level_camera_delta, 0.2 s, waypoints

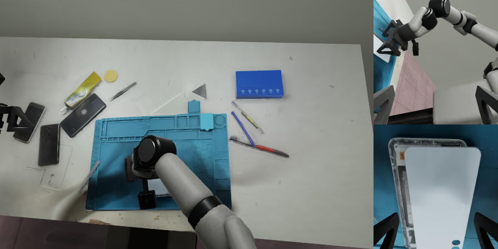R -166 718 91, 2 100 0, -99 2 -11, 84. L -450 493 161, 93 9 -37, -6 -92 -38, 88. Camera 760, -9 95 31, 100 9 0

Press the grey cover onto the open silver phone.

R498504501500501501499 L500500500500500500501
